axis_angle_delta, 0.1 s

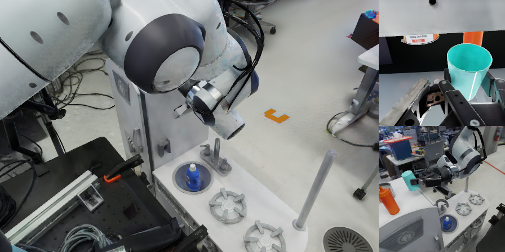R 587 386 456, -6 97 25, -100 -8 3, 43. Camera 161 -345 913, 44 61 -66, 81 -58 0

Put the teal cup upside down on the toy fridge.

position: 1.0 1.4 -1.9; rotation: 0.22 -0.73 -0.65 2.3; gripper: 0.3
